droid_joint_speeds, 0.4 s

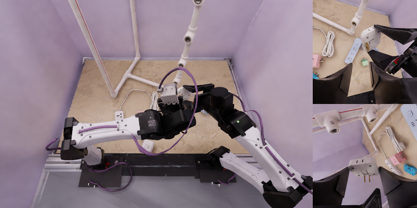R joints 31 48 51 -30 7 102, 260 -129 281, 81 35 -46, -48 -5 -88, 71. L joints -80 93 92 -43 -57 -63, 196 -80 284, 89 -24 -39, -9 -93 36, 42. Camera -108 10 855, 48 0 -88, 0 -100 0

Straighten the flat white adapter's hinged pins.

[0.00, 0.01, 0.02, -0.03, 0.02, 0.01, 0.66, -0.01, 0.01, 0.00, 0.01, -0.02, -0.01, 0.52]
